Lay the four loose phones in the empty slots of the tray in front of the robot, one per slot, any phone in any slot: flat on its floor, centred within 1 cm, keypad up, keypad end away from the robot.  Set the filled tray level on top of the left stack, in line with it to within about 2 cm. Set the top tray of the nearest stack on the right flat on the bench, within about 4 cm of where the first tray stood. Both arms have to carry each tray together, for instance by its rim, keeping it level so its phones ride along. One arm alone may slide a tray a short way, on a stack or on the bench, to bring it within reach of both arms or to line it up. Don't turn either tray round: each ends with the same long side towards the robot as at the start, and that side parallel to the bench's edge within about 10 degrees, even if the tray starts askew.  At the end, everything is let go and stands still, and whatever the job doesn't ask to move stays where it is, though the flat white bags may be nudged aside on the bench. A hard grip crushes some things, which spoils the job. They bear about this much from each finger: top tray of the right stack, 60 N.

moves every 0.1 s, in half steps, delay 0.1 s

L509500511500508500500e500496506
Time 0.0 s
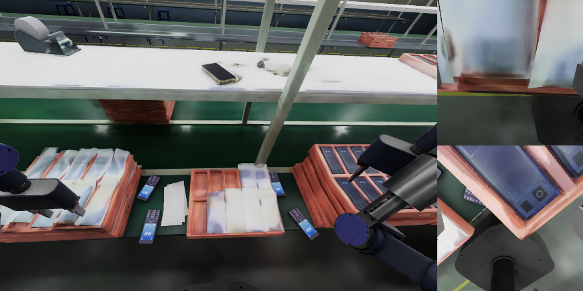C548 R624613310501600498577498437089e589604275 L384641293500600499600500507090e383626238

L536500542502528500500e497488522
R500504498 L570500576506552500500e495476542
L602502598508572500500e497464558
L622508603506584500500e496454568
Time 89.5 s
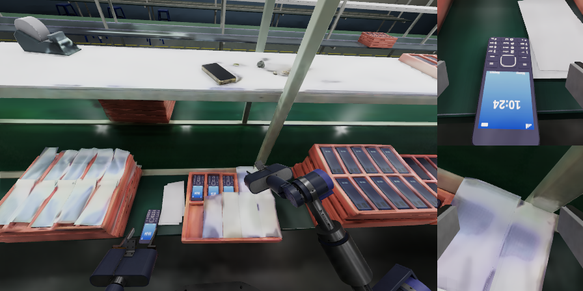C548 R549650349495568573590472533068e606634235 L437674292500549587600498502080e353620216

R517468447512488493500e537514450
R514476459508490494500e528508464
R510486475504496496500e515504477
R503494490e505502490
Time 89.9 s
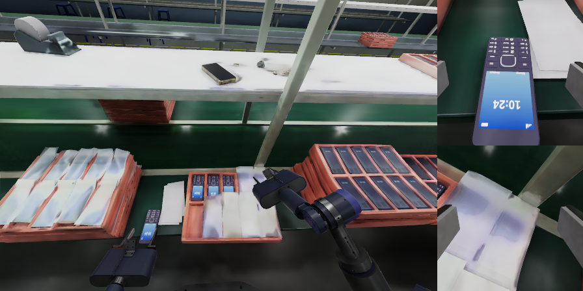C548 R552644340492562578586465537068e613637226 L437674292500549587600498502080e353620216

hold
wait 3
R504502498e506500496
R514506503502502498500e510502497
R524510507504506494500e512502497
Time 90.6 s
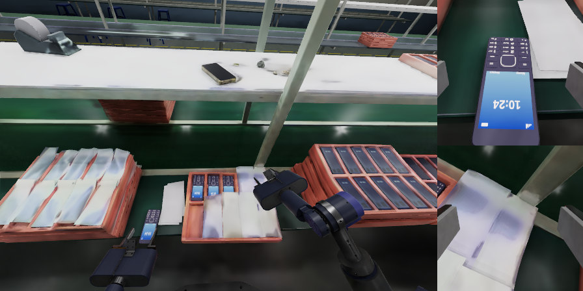C548 R553644339493562578586464537068e614637225 L437674292500549587600498502080e353620216

R537514510507510490500e518502499
R547518515509512488500e524502497
R557518517511514485500e528502496
R567516516515516483500e532500496
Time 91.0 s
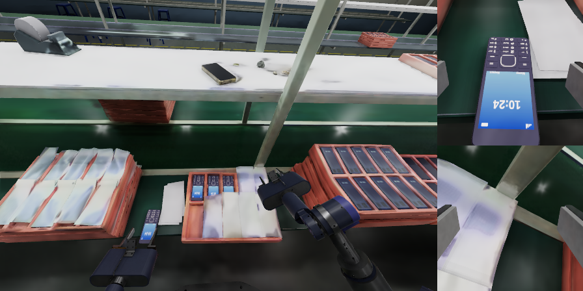C548 R562646342503557582585455528068e618637224 L437674292500549587600498502080e353620216

R573514516517516481500e538500494
R579510517519514477500e542500495
R579502517526512475500e547498493
R577494515528510476500e551496493
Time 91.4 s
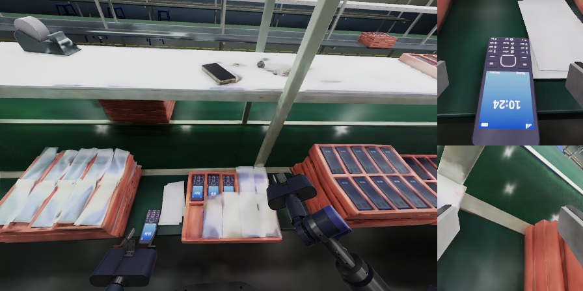C548 R576649345519546587581442513068e625637224 L437674292500549587600498502080e353620216

R573488512530508474500e551496493
R570480510534504472500e555494493
R556474505534498472500e557492491
R544470499536492470500e559490491
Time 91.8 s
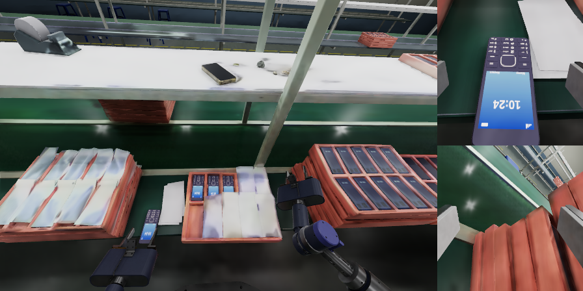C548 R592646348531519593569428492068e636636222 L437674292500549587600498502080e353620216

R530468494536488470500e561486492
R515468487536482470500e559484491
R499474480534476470500e561482490
R486484471530470470500e561480490
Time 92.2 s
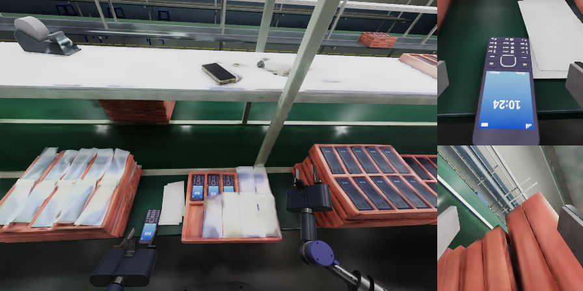C548 R598639347524487596554419476068e648634220 L437674292500549587600498502080e353620216

R472494462526466469500e561478490
R463506454522462469500e559476491
R457520445518458469500e557474491
R456536435514458471500e555474491
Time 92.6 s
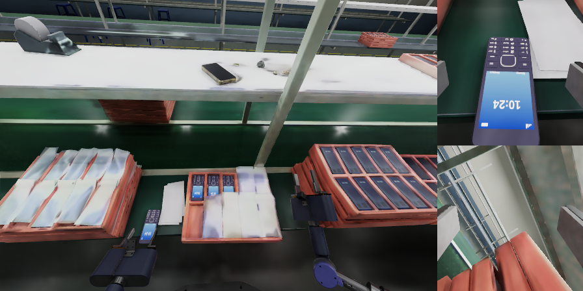C548 R591637338489464592541414471068e662628218 L437674292500549587600498502080e353620216

R456548427508458470500e551472493
R459560419504456470500e553470491
R467568416500456472500e547470493
R473574414498458472500e543472493
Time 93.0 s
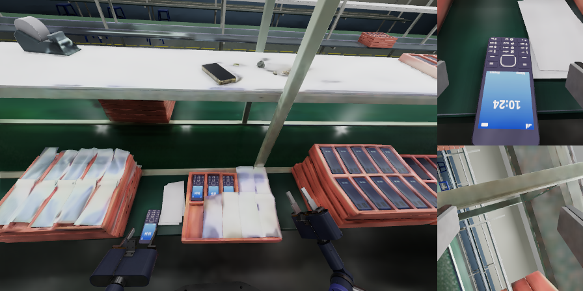C548 R581648322452465581530407478068e673623216 L437674292500549587600498502080e353620216

R481580411496462474500e538472494
R489582409492464473500e536472496
R499580414489468475500e534472494
R507574422491472479500e528478496
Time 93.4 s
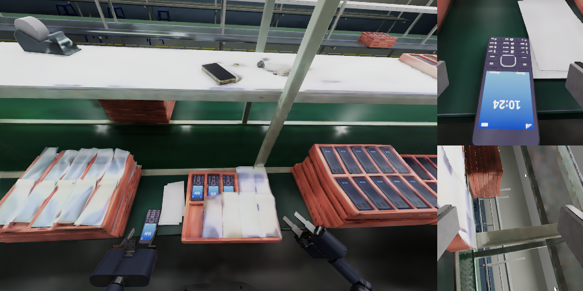C548 R577665303426480564516402489068e682617215 L437674292500549587600498502080e353620216

R510566426491474481500e524480497
R514556437491480483500e522480497
R513544451493486486500e516484497
R510532465495488490500e512490497
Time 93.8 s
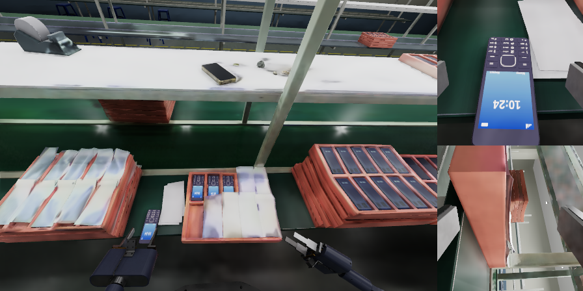C548 R579679288414495551504400497068e686613215 L437674292500549587600498502080e353620216

R507518478496494494500e506494498
R502506492e502498500
hold
hold
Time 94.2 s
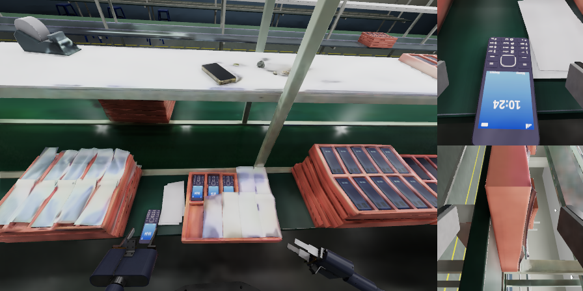C548 R581683285412500548500400500068e688611214 L437674292500549587600498502080e353620216

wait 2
L500510498
L500516498
L502516500
L502516500
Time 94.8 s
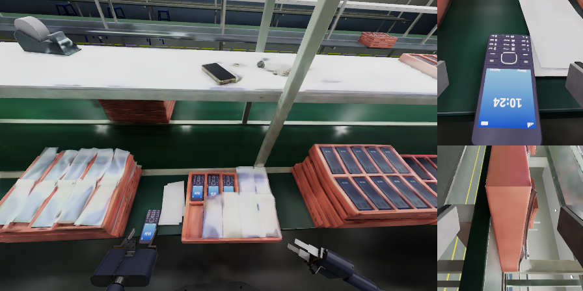C548 R581683285412500548500400500068e688611214 L437676292500549587600498502080e353620216

L500512500
L500512500
L502512500
L502510500e501504486
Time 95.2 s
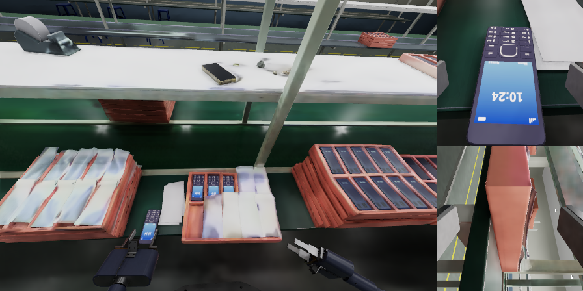C548 R581683285412500548500400500068e688611214 L437679292500549587600498502080e353620215

L500508498e501504486
L500508498
L500508500
L500506500
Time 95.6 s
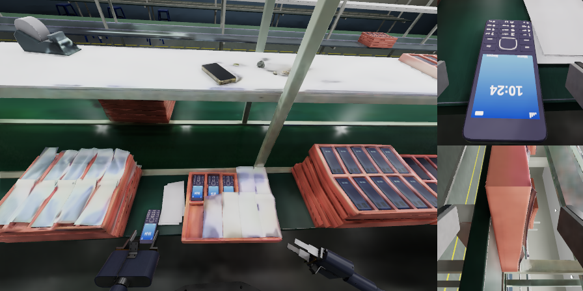C548 R581683285412500548500400500068e688611214 L437681292500549587600498502080e354621214

L500506500
L500506500
L500504500
L502504500
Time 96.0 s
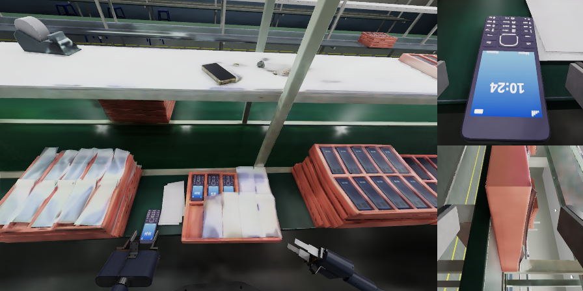C548 R581683285412500548500400500068e688611214 L437682292500549587600498502080e354621214

L502504500
L500504500
L500504498
L500504500e501502488
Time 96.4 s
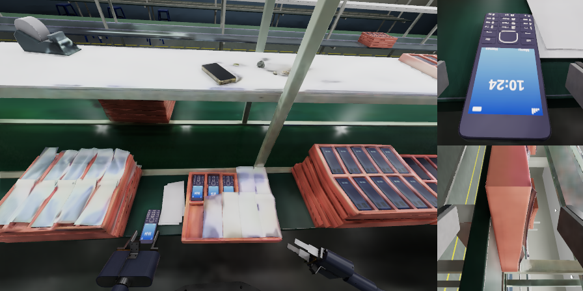C548 R581683285412500548500400500068e688611214 L437683292500549587600498502080e354622214

L502506500
L500506498
L500504500
L500504500
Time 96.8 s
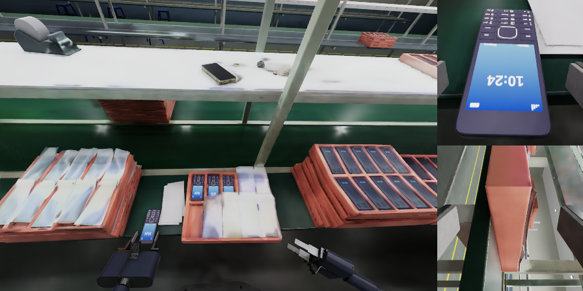C548 R581683285412500548500400500068e688611214 L437684292500549587600498501080e355622212

hold
hold
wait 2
L500500500500502500495
L500500500500502500495
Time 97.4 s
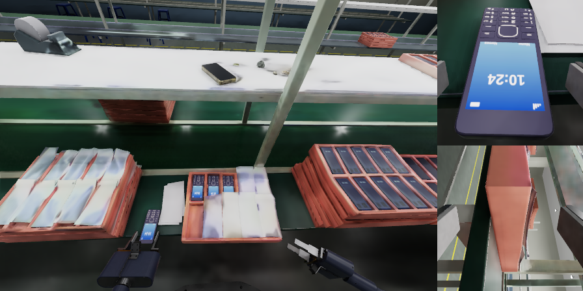C548 R581683285412500548500400500068e688611214 L437684292500549587600498502080e355622212

L500500500500500500490
L500500500500500500490
L500500500498500500490
L500500500500500500490
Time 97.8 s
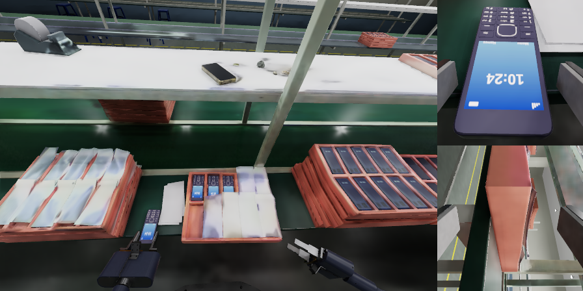C548 R581683285412500548500400500068e688611214 L438685292500550587600498501065e355622212

L500500500500500500490
L500500500500500500490
L500500500500500500490
L500500500500500500495
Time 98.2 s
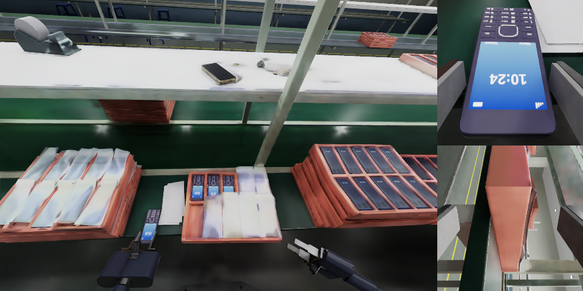C548 R581683285412500548500400500068e688611214 L437684292500549587600498501056e355622212

L500500500500500500495
L500500500500500500495
L500500500500500500505
hold
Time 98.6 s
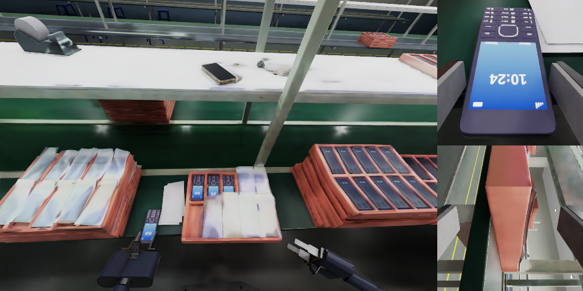C548 R581683285412500548500400500068e688611214 L437684292500549587600498501056e355622212

hold
L500488500
L500476500
L500472500
L500472500
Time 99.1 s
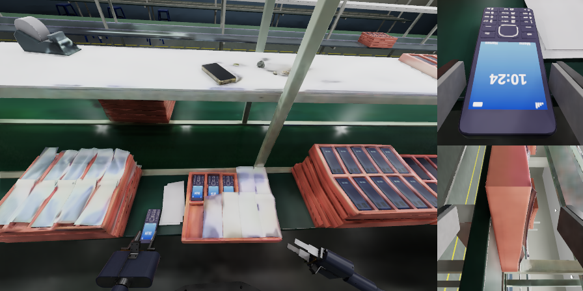C548 R581683285412500548500400500068e688611214 L438682291500550587600498501056e354622212

L500472500
L498484500
L500482500
L500476500
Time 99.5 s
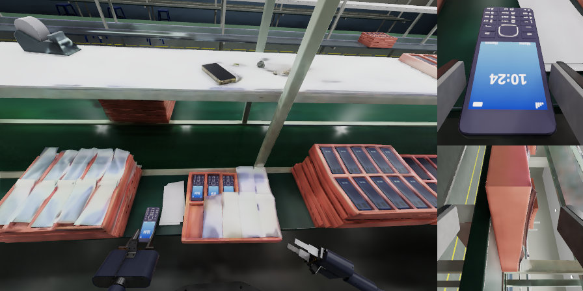C548 R581683285412500548500400500068e688611214 L438677291500550587600498501056e353621212

L500472502
L498472502e499502484
L498472500e499504480
L500484498
